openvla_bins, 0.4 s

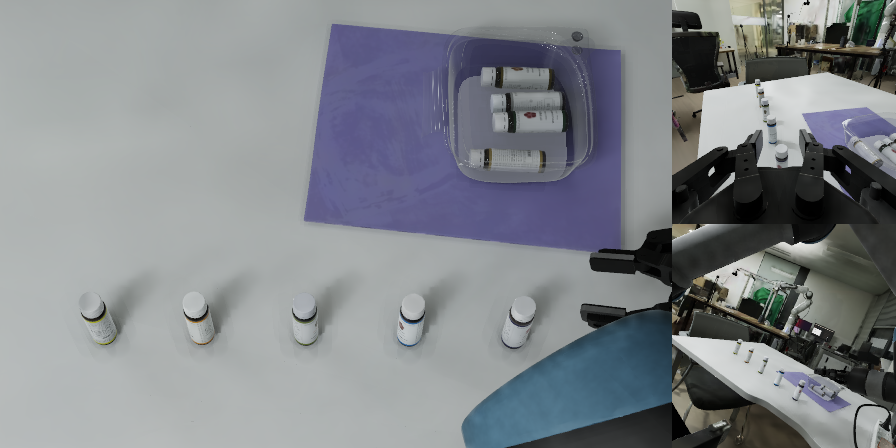R 232 55 946, -92 -7 39, 27 -85 46, 42. Camera 1007, 0 -48 -88

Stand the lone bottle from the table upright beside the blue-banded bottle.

128 128 128 128 128 128 126
